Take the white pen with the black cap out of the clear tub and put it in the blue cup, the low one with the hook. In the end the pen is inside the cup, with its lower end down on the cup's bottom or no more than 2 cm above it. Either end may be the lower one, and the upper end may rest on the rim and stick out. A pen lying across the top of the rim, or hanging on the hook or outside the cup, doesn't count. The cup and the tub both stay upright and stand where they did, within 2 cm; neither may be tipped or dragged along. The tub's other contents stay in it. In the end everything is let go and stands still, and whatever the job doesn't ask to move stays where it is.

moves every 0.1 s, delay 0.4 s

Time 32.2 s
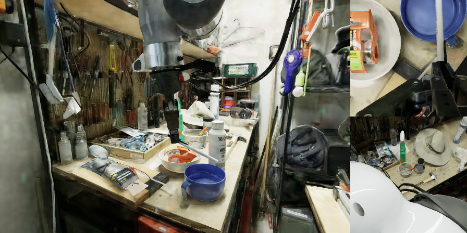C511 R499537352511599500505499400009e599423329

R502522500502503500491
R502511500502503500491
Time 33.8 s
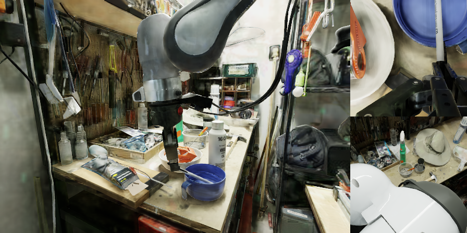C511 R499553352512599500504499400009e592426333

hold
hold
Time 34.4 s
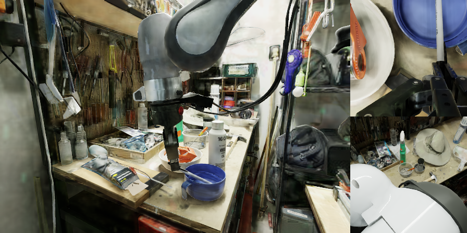C511 R499553352512599500504500400009e592426332

R500500500500500500534
R500500500500500500525
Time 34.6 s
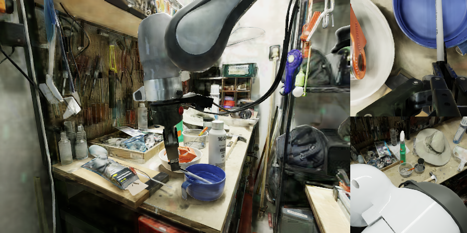C511 R499553352512599500504500400009e592426332

R500500500500500500516
R500500500500500500508
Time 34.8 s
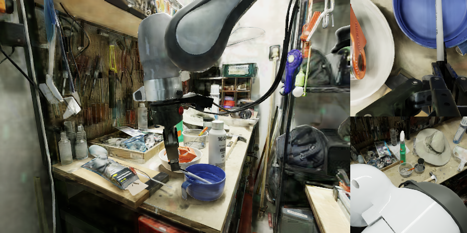C511 R499553352512599500504500400014e592426332

hold
hold
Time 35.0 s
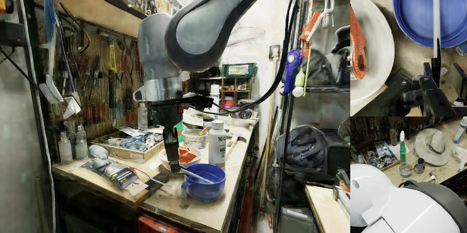C511 R499553352512599500504500400032e592426332

hold
hold
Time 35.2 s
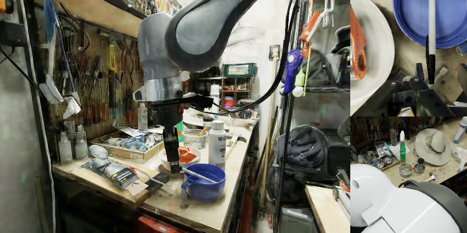C511 R499553352512599500504500400044e592426332

hold
hold
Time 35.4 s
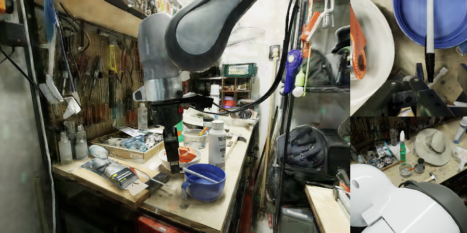C511 R499553352512599500504500400044e592426332

hold
R500494500
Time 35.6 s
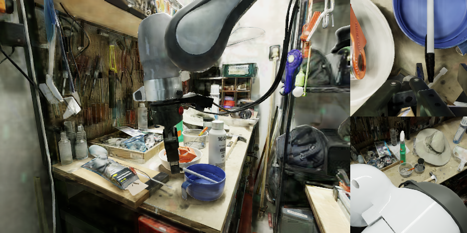C511 R499553352512599500504500400044e592426332

R500487500
R500474500
R501462499
R502452498
R502446497
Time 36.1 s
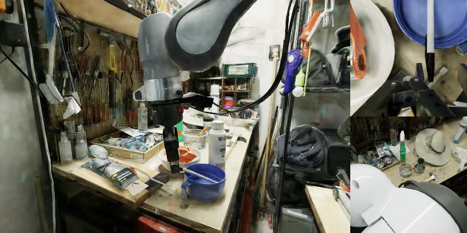C511 R499553352511599500504500400044e592426332

R501453495
R500462493497499498500
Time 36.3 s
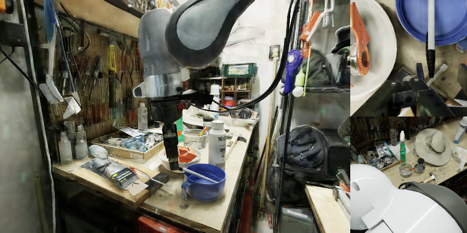C511 R498550352510599501504501400044e594425331

R500478492496498498500
R499489491496498498500
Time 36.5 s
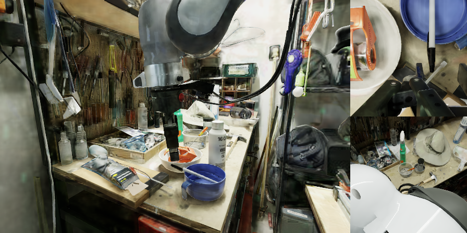C511 R499543353510599503504502400044e597424330

R499496490495498498500
R499499490495498498500
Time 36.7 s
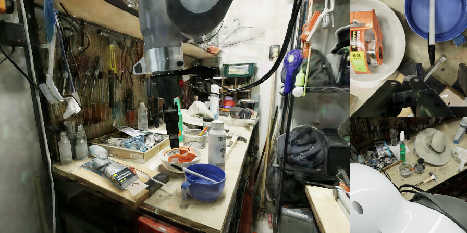C511 R499536354510599504503504400044e600422328

R499499491495498498500
R499499491495498498500
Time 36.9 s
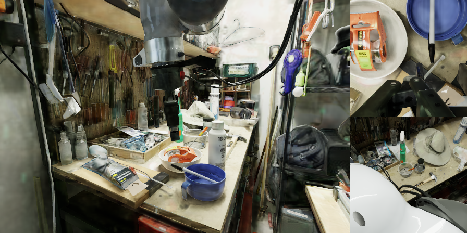C511 R499532354510599505503504400044e602422327

R498498493496498498500
R496499496497499499500
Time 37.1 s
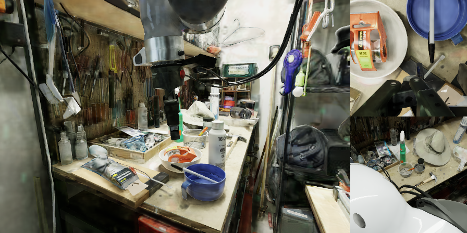C511 R499532354510599505503504400044e602422327

R496500498
R497502500
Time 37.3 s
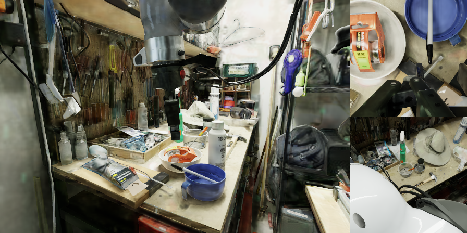C511 R500532353511599503503503400044e602422327

R498502500
R499502501
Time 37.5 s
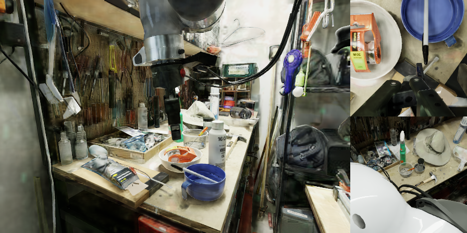C511 R500532352511599502504501400044e602422327

hold
hold
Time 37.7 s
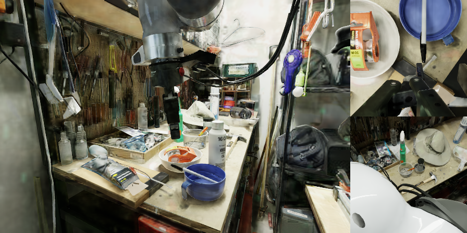C511 R499531352511599501504500400044e601422327

hold
hold
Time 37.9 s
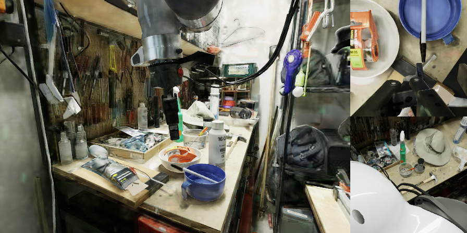C511 R499532352512599500505500400044e601422328

hold
hold
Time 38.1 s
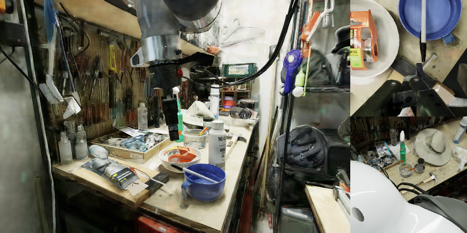C511 R499532352512599500505499400044e600422328

hold
hold
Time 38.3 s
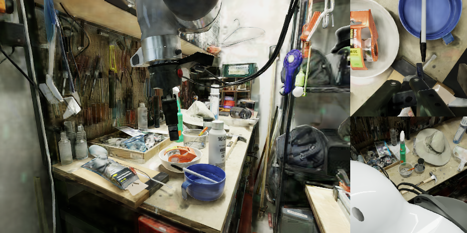C511 R499532352512599500505499400044e600422328

hold
hold
